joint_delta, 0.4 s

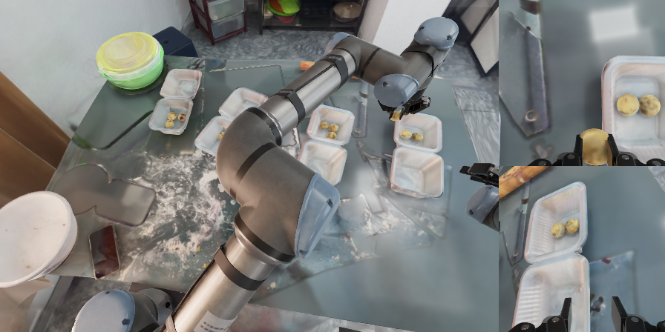R joints -116 -108 -125 -9 125 -1, 506 -513 118, 60 33 -73, -13 -86 -50, 40. L joints -123 -150 -35 -74 88 -25, 688 -333 124, 16 -14 -98, -15 -98 12, 24. Camera 65 -25 781, 49 15 -86, 19 -98 -6

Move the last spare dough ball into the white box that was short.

R500500500500500500499 L451448585477500495476
